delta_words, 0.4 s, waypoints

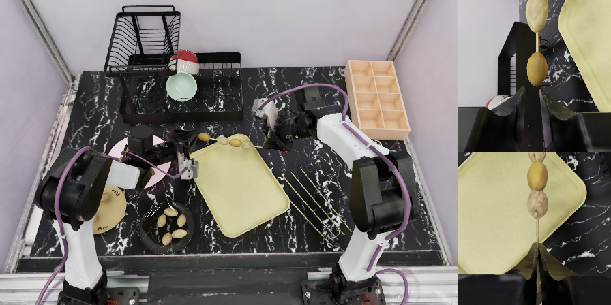R 94 828 538, -73 65 20, 26 -1 96, 2. L -112 857 590, 85 23 48, -2 92 -40, 16. Camera 956, -1 85 53, 100 1 0

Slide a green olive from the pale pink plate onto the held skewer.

R tipaway 0 close 2 L right 7 down 6 tipnear 1 ccw 1 close 1
